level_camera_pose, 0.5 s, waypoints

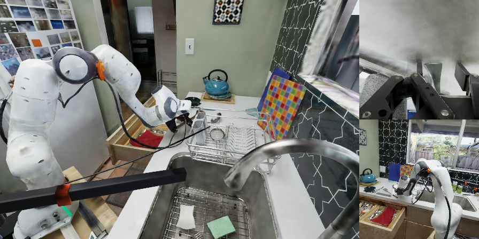R 90 541 855, 58 78 24, -39 0 92, 50. Camera 796, 0 49 87, 100 0 0
R523635464558578524461500592050

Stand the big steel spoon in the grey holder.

R525636466558577526460499592000
